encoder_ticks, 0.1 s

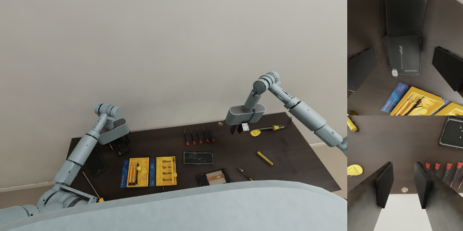R joints 144 -50 -138 -84 61 102 -149, 439 -389 144, 1 1 -100, 0 100 1, 31. L joints -111 -104 112 -70 3 95 -48, 505 228 38, 0 0 -100, 39 -92 0, 88. Base. Head -9 52. Camera 25 -11 863, 61 -8 -79, -14 -99 0
3689,1476,474,1092,2742,3204,355,31,782,870,3324,1251,2087,3128,1503,88,0,0,2048,1946,2638

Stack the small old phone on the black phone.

3689,1476,474,1092,2742,3204,355,30,782,869,3324,1251,2091,3124,1491,87,0,0,2048,1946,2638
